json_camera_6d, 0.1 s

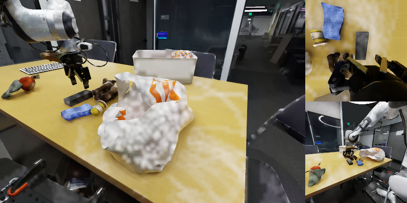R -349 -73 732, 0 87 50, -87 -24 43, 81. Camera 336, 1 -89 -46
{"arm": {"position": [-0.349, -0.073, 0.732], "rotation": [-0.492, 0.436, -0.753, -0.870, -0.242, 0.429], "gripper": 0.081}}

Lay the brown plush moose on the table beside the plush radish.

{"arm": {"position": [-0.309, -0.114, 0.726], "rotation": [-0.264, 0.517, -0.814, -0.965, -0.149, 0.218], "gripper": 0.083}}
